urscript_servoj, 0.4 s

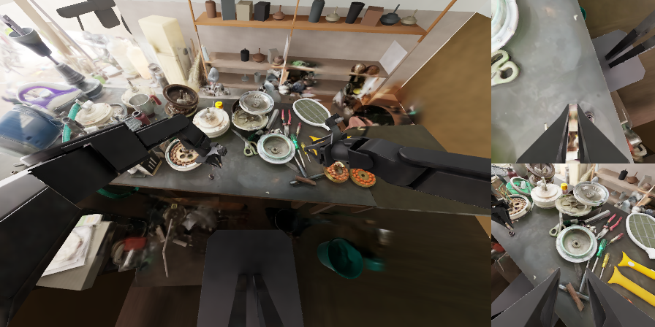R joints -48 64 82 -120 -65 -23 23, 507 -201 214, 62 44 -65, 58 -81 0, 40. L joints 51 -32 -70 68 13 -73 -11, 510 142 77, -20 -46 -87, -93 38 2, 10. Torso joints 20. Base. Camera 216 25 600, 50 0 -86, 0 -100 0
servoj([-0.8343, 1.1087, 1.4364, -2.0946, -1.1351, -0.4055, 0.3933]) # right
rq_move(154) # right
servoj([0.8877, -0.5648, -1.2166, 1.1922, 0.2259, -1.2708, -0.1897]) # left
rq_move(229) # left
set_torso([0.020])
set_base([0.000, 0.000, 0.0000])

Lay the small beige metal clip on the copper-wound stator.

rq_move(152) # right
servoj([0.8952, -0.6602, -1.2202, 1.2591, 0.5435, -1.0913, -0.4710]) # left
rq_move(243) # left
